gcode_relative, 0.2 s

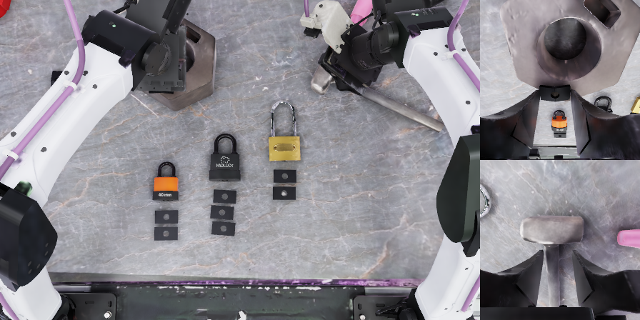R 432 -197 29, 14 41 -90, 90 -44 -6, 42. L 394 130 92, 30 4 -95, -1 -100 -4, 43. Camera 142 -6 851, 15 0 -99, 1 -100 0

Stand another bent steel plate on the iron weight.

T1 G91 G1 X-1.0 Y-0.5 Z-1.1 A0.2 B0.0 C0.0 S41.8
T2 G91 G1 X0.0 Y1.8 Z0.1 A0.2 B0.1 C0.1 S31.9
